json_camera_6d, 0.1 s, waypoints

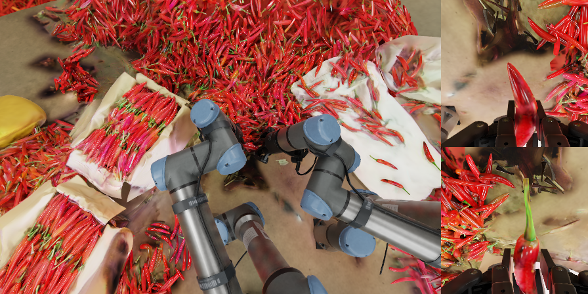R 133 5 739, -40 16 90, -30 91 -30, 32. L 90 -1 746, 43 28 86, -1 -95 31, 21. Camera 1024, -1 -31 -95
{"right": {"position": [0.133, 0.005, 0.739], "rotation": [0.868, 0.386, 0.312, -0.298, 0.908, -0.295], "gripper": 0.032}, "left": {"position": [0.090, -0.001, 0.746], "rotation": [-0.904, 0.139, 0.404, -0.006, -0.949, 0.315], "gripper": 0.021}}

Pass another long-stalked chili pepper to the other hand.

{"right": {"position": [0.143, -0.001, 0.720], "rotation": [0.867, 0.387, 0.313, -0.298, 0.908, -0.295], "gripper": 0.032}, "left": {"position": [0.089, -0.001, 0.746], "rotation": [-0.904, 0.137, 0.405, -0.003, -0.949, 0.314], "gripper": 0.020}}
